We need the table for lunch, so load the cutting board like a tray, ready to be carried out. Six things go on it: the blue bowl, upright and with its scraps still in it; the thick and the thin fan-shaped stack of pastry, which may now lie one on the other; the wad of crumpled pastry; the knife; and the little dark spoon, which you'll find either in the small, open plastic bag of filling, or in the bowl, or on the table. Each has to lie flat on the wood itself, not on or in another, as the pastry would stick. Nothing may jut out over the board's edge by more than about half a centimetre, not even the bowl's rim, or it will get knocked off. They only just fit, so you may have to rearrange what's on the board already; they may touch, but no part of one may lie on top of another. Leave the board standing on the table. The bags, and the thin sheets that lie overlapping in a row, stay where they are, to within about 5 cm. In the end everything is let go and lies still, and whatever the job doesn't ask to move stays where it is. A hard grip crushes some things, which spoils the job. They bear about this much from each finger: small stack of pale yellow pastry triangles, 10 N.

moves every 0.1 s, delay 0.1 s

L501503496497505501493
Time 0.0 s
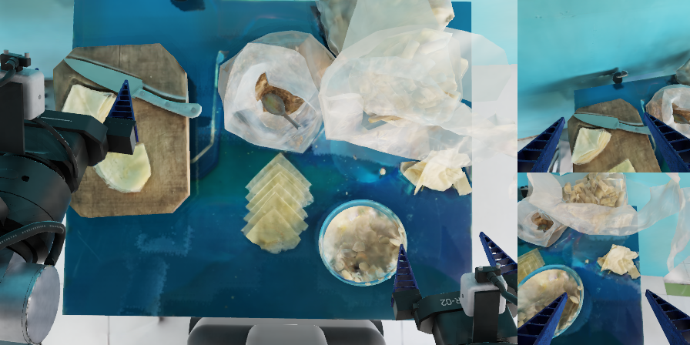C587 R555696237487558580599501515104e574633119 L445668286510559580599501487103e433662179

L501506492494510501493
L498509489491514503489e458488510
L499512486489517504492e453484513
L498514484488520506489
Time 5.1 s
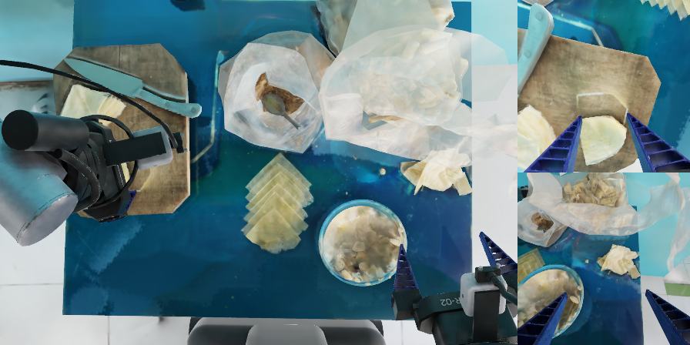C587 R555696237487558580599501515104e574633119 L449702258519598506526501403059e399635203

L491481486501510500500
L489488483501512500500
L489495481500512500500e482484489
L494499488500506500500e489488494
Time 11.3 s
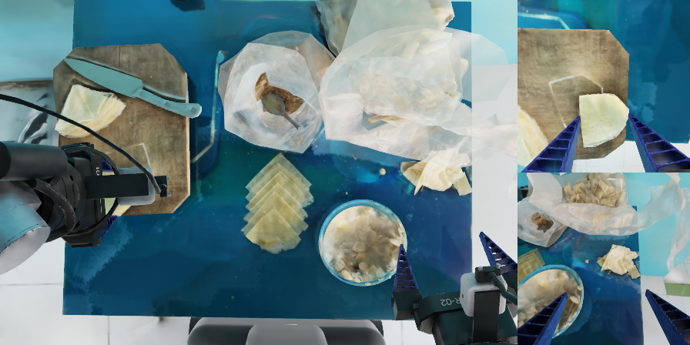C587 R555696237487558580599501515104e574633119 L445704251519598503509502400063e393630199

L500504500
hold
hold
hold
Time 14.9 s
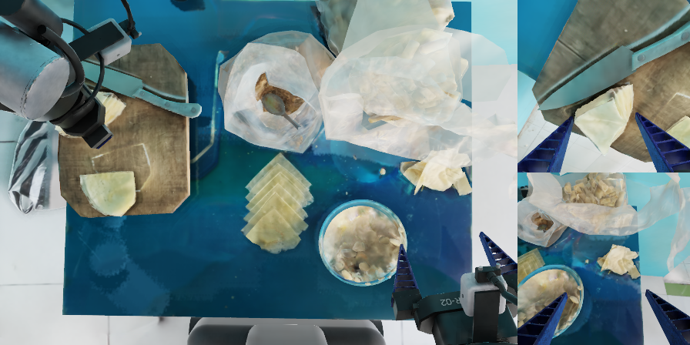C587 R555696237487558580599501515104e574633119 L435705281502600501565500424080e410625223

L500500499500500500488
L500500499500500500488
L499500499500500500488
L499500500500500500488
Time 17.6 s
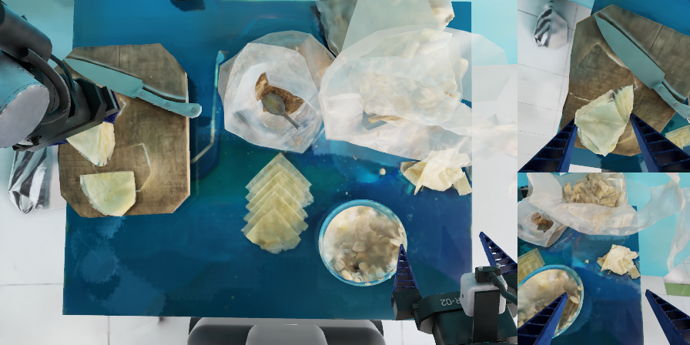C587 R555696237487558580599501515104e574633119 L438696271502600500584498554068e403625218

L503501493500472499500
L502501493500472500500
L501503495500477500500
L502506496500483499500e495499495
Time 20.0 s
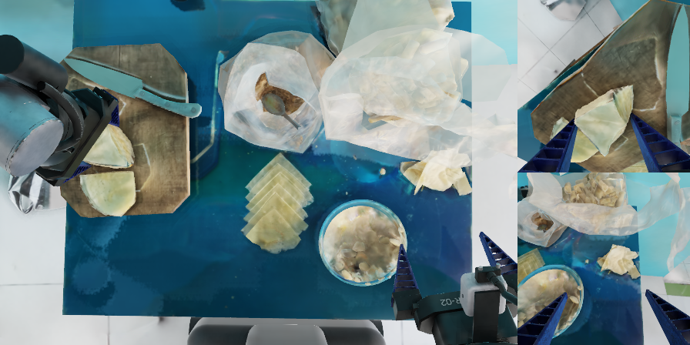C587 R555696237487558580599501515104e574633119 L440704268502600501557498582071e402627215

hold
hold
hold
hold
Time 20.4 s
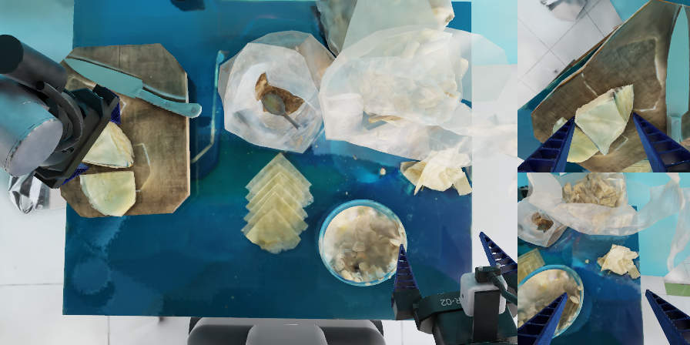C587 R555696237487558580599501515104e574633119 L440704268502600501557498582075e402626215

hold
L500493500
L500485500
L505473503502499501500
L508466504503498502500
L525471512505494507500
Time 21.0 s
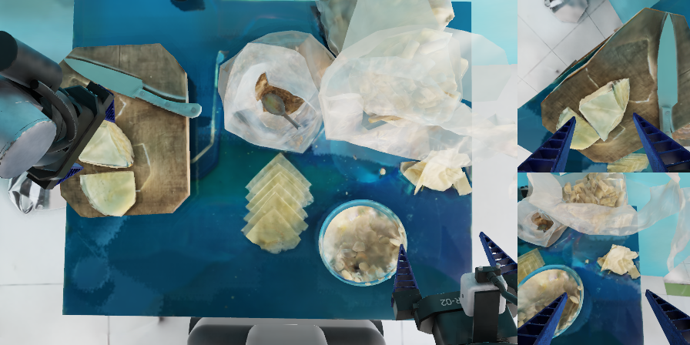C587 R555696237487558580599501515104e574633119 L440695268500600502555498583075e404624218

L539480520508489512500
L550490522509490513460e548493538
L546498522508490514460e556490537
L534506519506492513469
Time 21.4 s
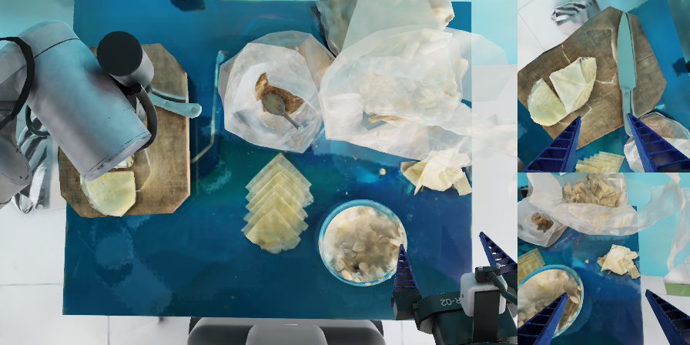C587 R555696237487558580599501515104e574633119 L457690278479597512540497592043e417623229

L525511514503493510488
L511508508501496506500
L503502503e506494504
Le498494502
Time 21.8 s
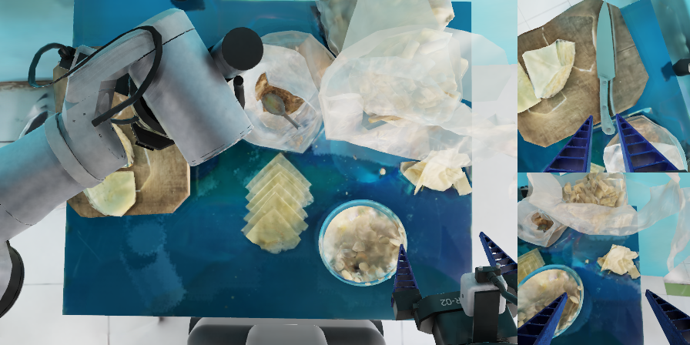C587 R555696237487558580599501515104e574633119 L463693281469594513535499594031e430622235

hold
hold
hold
L500506501
L498512502
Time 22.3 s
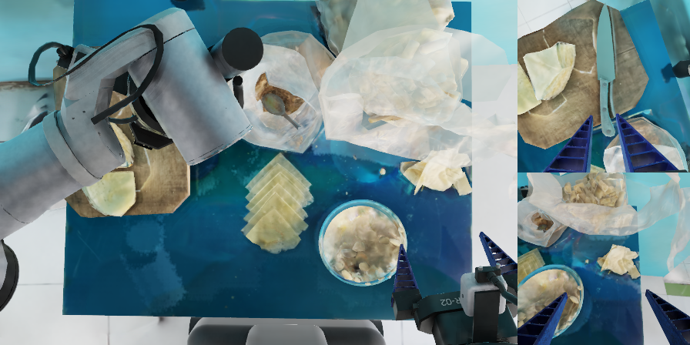C587 R555696237487558580599501515104e574633119 L463694282470594513535498594031e430621235

L495517501
L494518501e496498500
L494517501e497497501
L492514503
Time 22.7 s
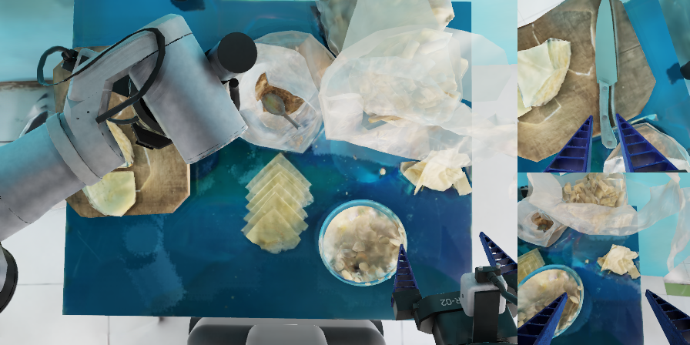C587 R555696237487558580599501515104e574633119 L461701283470594513535498594031e430622235

L495510502
L497507500
L500503500500500500492
L500502499500500500492
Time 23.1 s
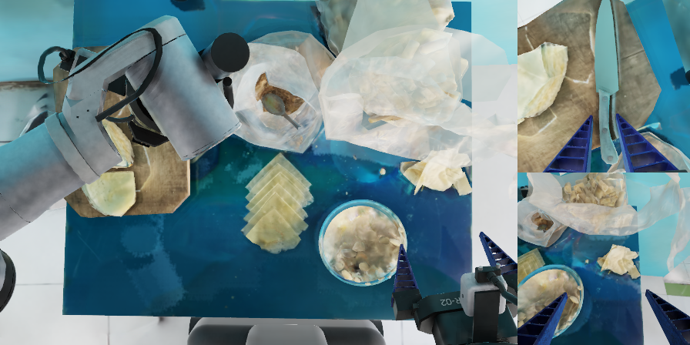C587 R555696237487558580599501515104e574633119 L459703283470594513534498594028e430622235

L500501500500500500484
L500501500500500500485
L500501500500500500487
L501501499500500500489
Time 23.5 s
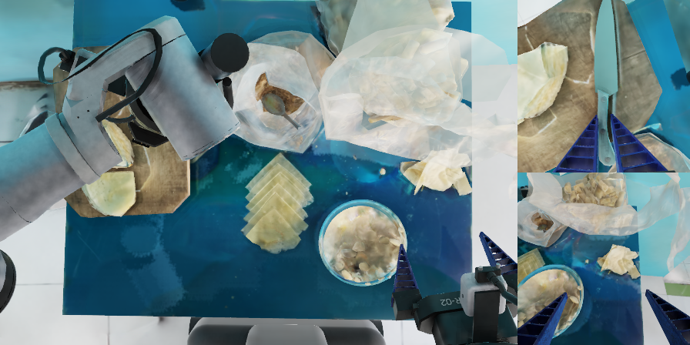C587 R555696237487558580599501515104e574633119 L459703283470594513534498594017e430622235

L501501499500500500493
L500501500500500500493
L500500500500500500493
L501500499
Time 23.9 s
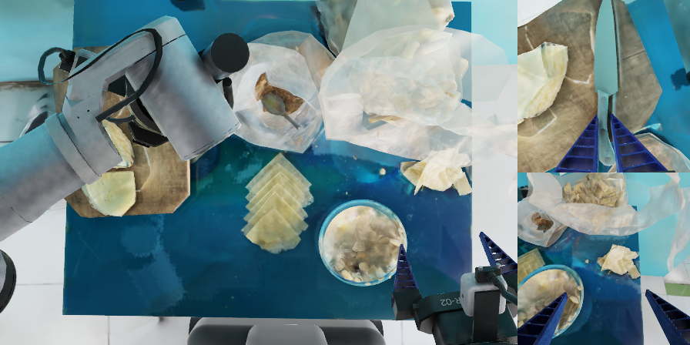C587 R555696237487558580599501515104e574633119 L459703283469594513534498594017e429622235

L501501499
L500501500
L499494499500502500490
L498487498500503500490
L490480495500509500490
L484476494501515500490
L476482489501522500490
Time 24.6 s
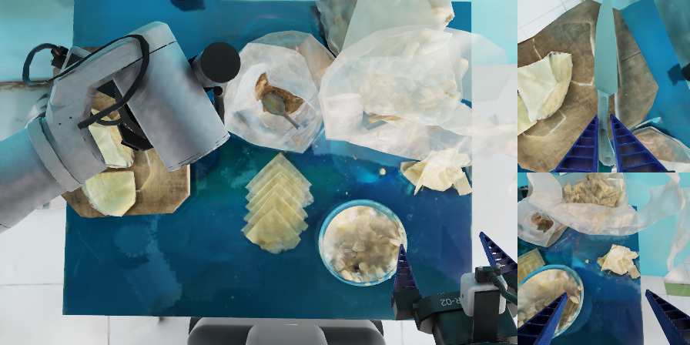C587 R555696237487558580599501515104e574633119 L455696281472594519550498586017e419618232

L473488485500528500490e453480484
L470494482500530501490e452479478
L470496483501530501490
L469499482501530500490
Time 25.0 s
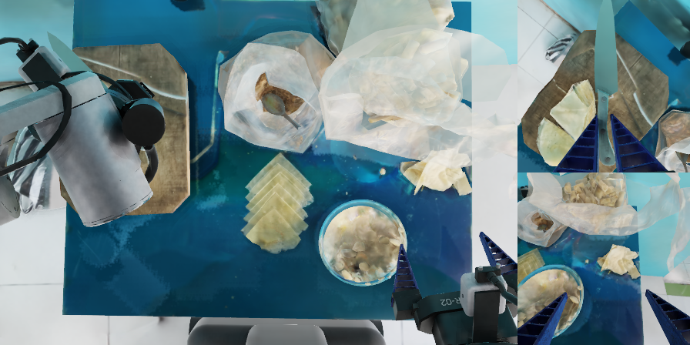C587 R555696237487558580599501515104e574633119 L444694275481594528579498561017e403611224

L468499482501530500490
L469501482501529501490
L470502483501528501490
L475505486500522501490
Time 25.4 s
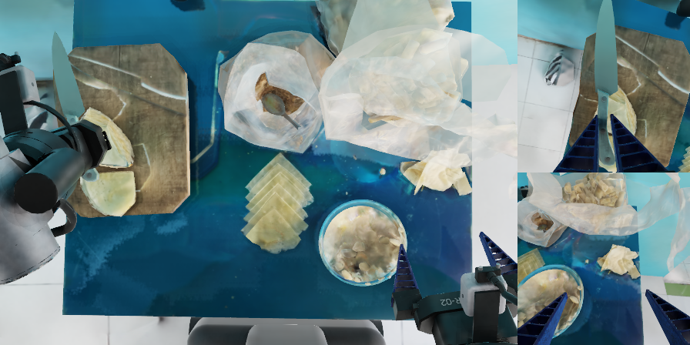C587 R555696237487558580599501515104e574633119 L431695267496593535599498516017e388602209

L479507488500517500490
L490504494500509500490e492496486
L494501498e497502494
L501498502
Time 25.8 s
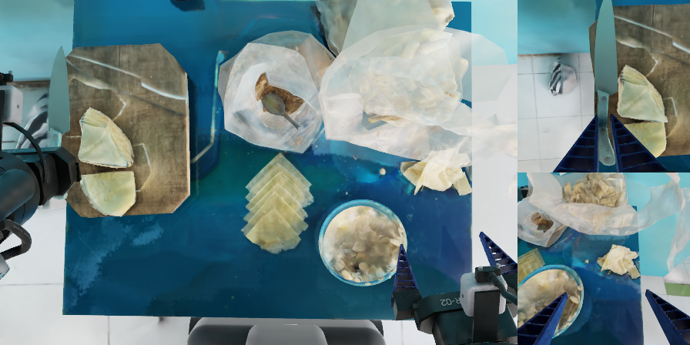C587 R555696237487558580599501515104e574633119 L427697265500594535600498505017e384598204

L499498501
L499498501
L499498501
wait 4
L499506499
L498512498
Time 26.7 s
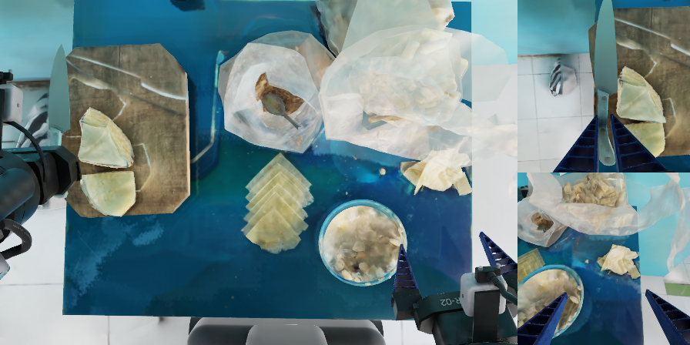C587 R555696237487558580599501515104e574633119 L427698265500593536600499505017e384600204

L499518497
L500520498
L501515499
L501509499
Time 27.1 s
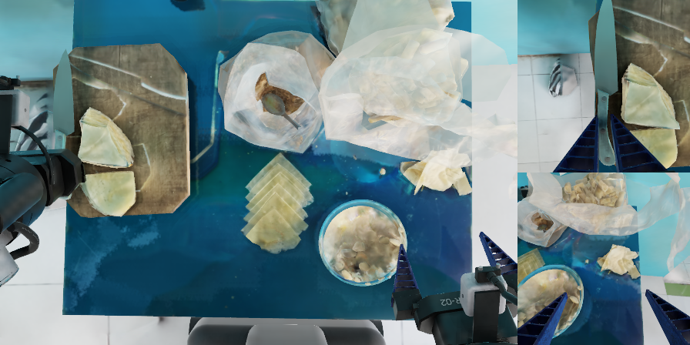C587 R555696237487558580599501515104e574633119 L426704264500593536600499505017e385602204

L500503500
L500502499
hold
hold
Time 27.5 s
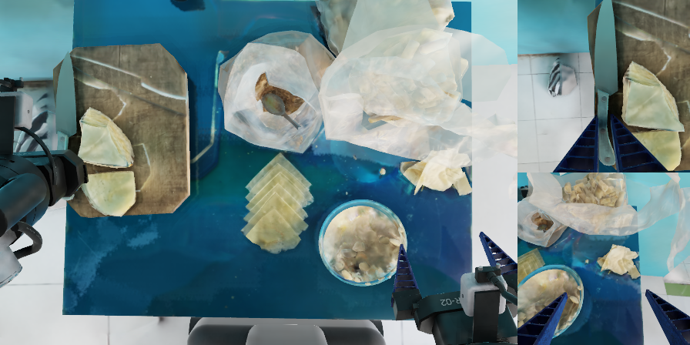C587 R555696237487558580599501515104e574633119 L426704264500593536600498505017e385603204

L500501500500500499514
L500501500500500499507
hold
hold
